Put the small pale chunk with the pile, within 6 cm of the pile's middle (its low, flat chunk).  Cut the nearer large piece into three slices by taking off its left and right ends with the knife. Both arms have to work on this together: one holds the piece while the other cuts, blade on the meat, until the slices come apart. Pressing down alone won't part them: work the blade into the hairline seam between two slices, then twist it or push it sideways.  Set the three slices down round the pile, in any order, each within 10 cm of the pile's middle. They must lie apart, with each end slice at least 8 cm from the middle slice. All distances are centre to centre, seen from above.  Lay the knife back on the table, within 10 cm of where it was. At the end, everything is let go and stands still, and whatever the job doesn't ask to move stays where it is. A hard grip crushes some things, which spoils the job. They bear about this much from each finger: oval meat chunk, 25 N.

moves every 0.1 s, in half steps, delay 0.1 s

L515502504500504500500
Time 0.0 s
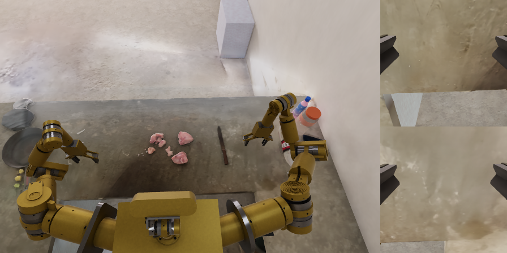C560 R594787385502600497600498501091e629734351 L359785356501600497600499500092e322738332

L524498511503508500500
L550500521506516499500e508476522
L569502528506522499500e517470531
L583502534507526501500
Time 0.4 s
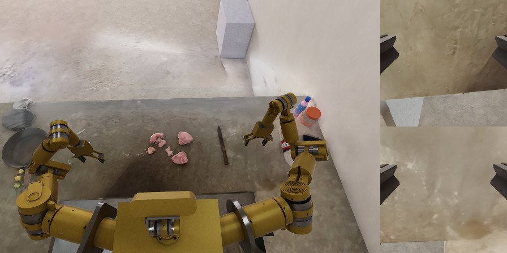C560 R594787385502600497600498501091e629734351 L368787358502600497600498492092e326737335

L600504537507532498500
L610506537507534498500
L612504538507534498500e573482543
L612504538507534498500e572478541
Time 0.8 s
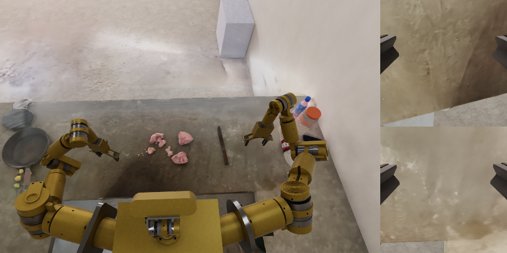C560 R594787385502600497600498501091e629734351 L389789365503600500596497471092e339736343

L609504539508532499500
L612504538508534499500
L610504537506534499500
L609502536506532499500
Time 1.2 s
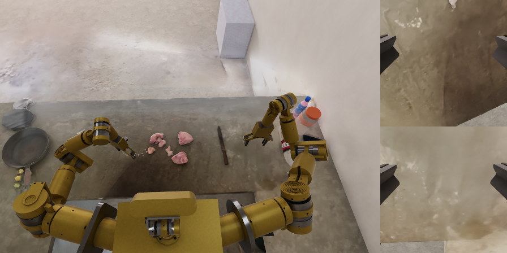C560 R594787385502600497600498501091e629734351 L412791372505600504586497448092e355733350

L610502537508532499500
L596502533507528498500
L584502529506524499500
L557498524506516499500
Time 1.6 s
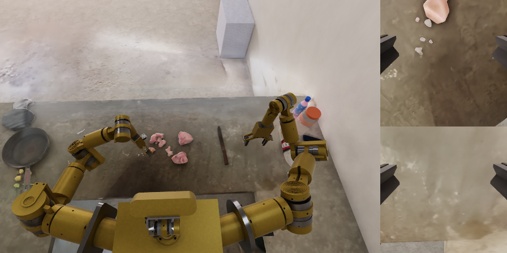C560 R594787385502600497600498501091e629734351 L434794379508600506572498431092e370729353

L539496518503512500500
L517496511503506500500
L502494507
L495494506
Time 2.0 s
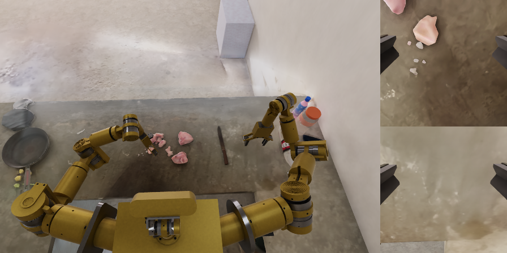C560 R594787385502600497600498501091e629734351 L442794381509599507567499426092e376727353

L495494506
L497494508
L499496504
L498498503
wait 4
L498512506498498503495
L493524512495496506495
L486546525491492508490
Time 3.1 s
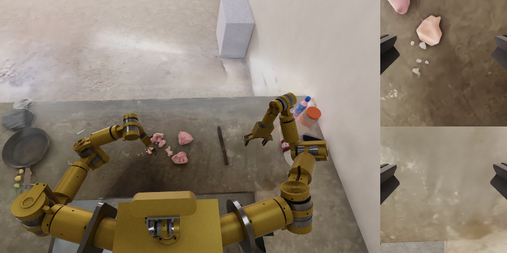C560 R594787385502600497600498501091e629733351 L441795383507600506569500427089e377726354

Re524476498 L483564532489488511490
Re528470496 L484568528490490510490
R509498502 L489562517494494508490
L494550505496496505490
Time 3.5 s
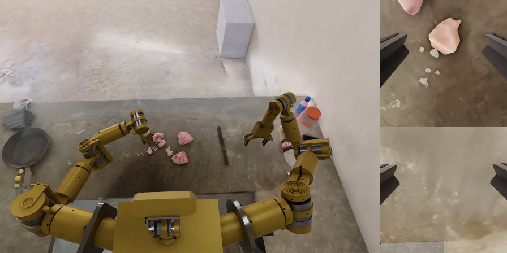C560 R594787385502600497600498501091e632731351 L438807389501600500573500432075e382726353

L498538499499500502490
Re524472498 L500524497500500500490
Re525470497 L500512497500500500490
R507498501 L498504499500500500490
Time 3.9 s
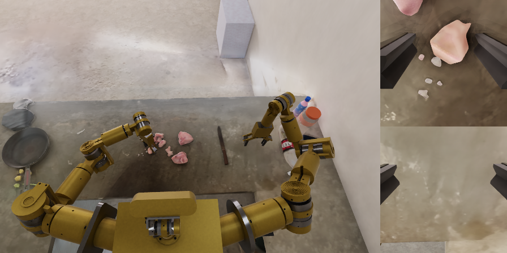C560 R594787385501600497600499502091e633729351 L437814389500600500574500433059e383729352

L500502500500500500490
L500500500500500500490
L500500500500500500490
L500500500500500500490
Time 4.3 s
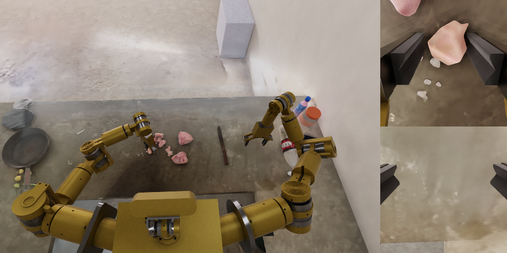C560 R594787385502600497600498502091e634728351 L438814389500600500574500432044e383729352

L500500500500500500490
L500500500500500500490
L500500500500500500490
L500500500500500500490
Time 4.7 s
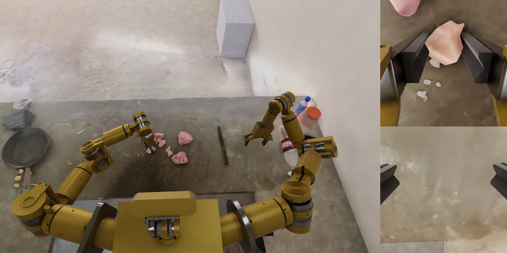C560 R594787385502600497600498501091e634727351 L438814389500600500574500432033e383729352

L500500500500500500490
R482502504503500500500 L500484500500500500490
R465506506504498501500 L500470500500500500495
R436512511509494502488 L503444502500506500495
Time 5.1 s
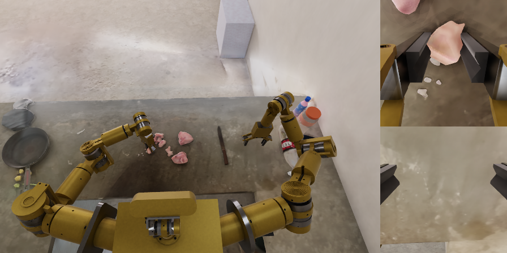C560 R592787386502600498600498501091e633728351 L437813389499600500573500432030e384728352

R415516515512496501488 L507422508500514500495
R402518515510494503484e444512520 L518442519506538499505
R399518513510492503492e443508519 L526472525508558499500
R404516517512492501487 L526490522507562501500
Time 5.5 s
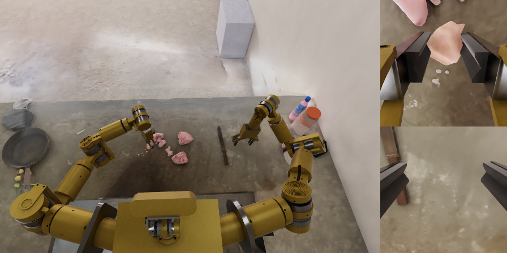C560 R575791389500600506600499503074e623731354 L439801391500600501558501418031e385721354

R402516515512492501492 L527494524506562502500
R423512508509496502492 L526496522506564502500
R445508503506496502500 L526494522507562501500
R473504502 L523496523506562499500
